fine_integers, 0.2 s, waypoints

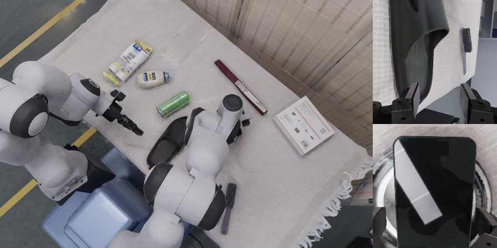R 558 -124 33, -3 -4 -100, -51 -86 5, 85. L 295 121 119, 11 -89 -43, 5 -43 90, 40. Camera 206 -235 1460, 18 17 -97, 68 -74 0
55810,-12445,3322,29790,-8228,-322,8499,29458,12134,11897,20168,1270,815,3952

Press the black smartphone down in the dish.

56331,-12272,2477,29846,-8263,-276,8500,29461,12142,11950,20177,1285,801,4009
